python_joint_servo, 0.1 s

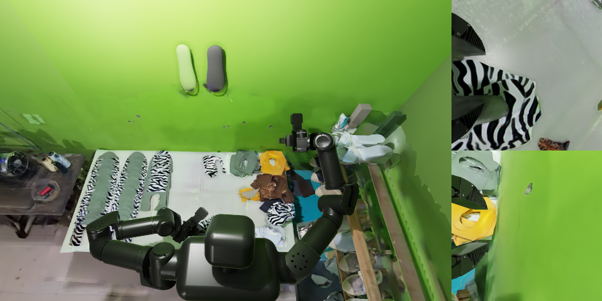R joints -86 -44 50 -68 -124 79 -58, 624 -297 279, 56 5 -83, 9 -100 0, 52. L joints 127 104 93 -149 94 43 48, 230 140 4, 32 -29 -90, -68 -73 -1, 74. Camera -91 15 1328, 52 1 -85, 3 -100 1
right.servo_j([-1.495, -0.775, 0.881, -1.189, -2.157, 1.372, -1.016])
right.gripper.move(0.052)
left.servo_j([2.216, 1.813, 1.625, -2.606, 1.644, 0.748, 0.835])
left.gripper.move(0.074)

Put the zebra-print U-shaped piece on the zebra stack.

right.gripper.move(0.053)
left.servo_j([2.217, 1.815, 1.623, -2.607, 1.643, 0.748, 0.840])
